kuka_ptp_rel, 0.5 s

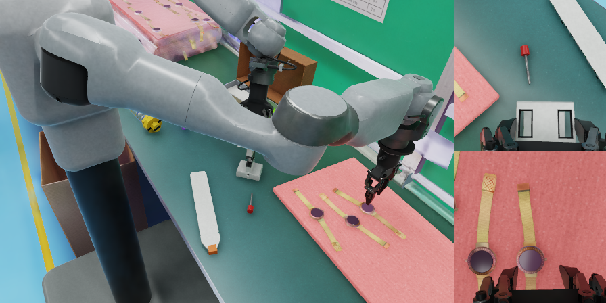R joints 11 45 -54 51 -7 2 -78, 601 -394 63, 1 0 -100, 98 20 1, 52. L joints -33 -83 89 -76 -36 7 58, 404 -106 120, -27 -27 -92, -70 72 0, 70. Camera -64 -776 793, 38 65 -66, 87 -50 0

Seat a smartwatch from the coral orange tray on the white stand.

R: PTP_REL {A1 1.72, A2 -0.11, A3 -4.16, A4 0.05, A5 2.71, A6 -0.15, A7 1.41}
R: GRIP(52.0)
L: PTP_REL {A1 1.88, A2 1.05, A3 -2.65, A4 0.02, A5 2.66, A6 0.99, A7 1.45}
L: GRIP(87.7)
